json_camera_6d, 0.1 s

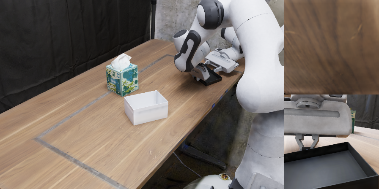R 376 -149 1606, -84 48 -26, -48 -43 76, 67. L 284 -86 1511, 38 70 60, -52 -38 77, 0. Camera 701, 0 -87 -50
{"right": {"position": [0.376, -0.149, 1.606], "rotation": [-0.253, -0.764, -0.593, -0.484, -0.431, 0.761], "gripper": 0.067}, "left": {"position": [0.284, -0.086, 1.511], "rotation": [-0.766, 0.606, -0.216, -0.517, -0.380, 0.767], "gripper": 0.000}}

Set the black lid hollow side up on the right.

{"right": {"position": [0.375, -0.147, 1.606], "rotation": [-0.253, -0.763, -0.595, -0.488, -0.430, 0.759], "gripper": 0.068}, "left": {"position": [0.287, -0.088, 1.511], "rotation": [-0.768, 0.605, -0.211, -0.512, -0.382, 0.769], "gripper": 0.000}}
